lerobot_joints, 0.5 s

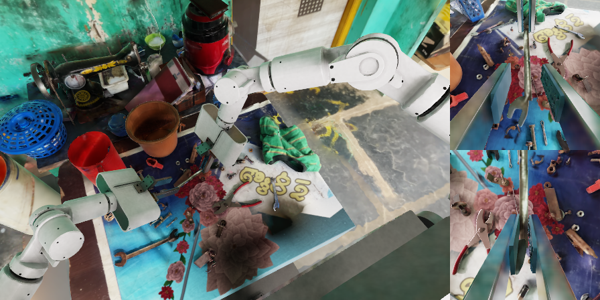R joints 11 113 -56 -45 -7 -49 112, 462 -29 137, -8 42 -90, 98 18 -1, 9. L joints -121 -70 144 -108 -56 59 22, 443 85 158, 14 -78 -61, -99 -17 -1, 31. Camera 92 96 893, 45 -24 -86, -46 -89 0
{"right_j1.pos": 11.0, "right_j2.pos": 113.4, "right_j3.pos": -55.6, "right_j4.pos": -45.0, "right_j5.pos": -7.2, "right_j6.pos": -48.9, "right_j7.pos": 111.5, "right_grip.pos": 9, "left_j1.pos": -121.1, "left_j2.pos": -69.7, "left_j3.pos": 143.7, "left_j4.pos": -108.3, "left_j5.pos": -56.2, "left_j6.pos": 58.7, "left_j7.pos": 21.7, "left_grip.pos": 33}

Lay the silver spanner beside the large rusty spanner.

{"right_j1.pos": 11.4, "right_j2.pos": 113.7, "right_j3.pos": -55.7, "right_j4.pos": -45.3, "right_j5.pos": -7.2, "right_j6.pos": -48.3, "right_j7.pos": 111.8, "right_grip.pos": 0, "left_j1.pos": -120.8, "left_j2.pos": -72.0, "left_j3.pos": 144.9, "left_j4.pos": -105.9, "left_j5.pos": -54.0, "left_j6.pos": 57.8, "left_j7.pos": 20.9, "left_grip.pos": 31}
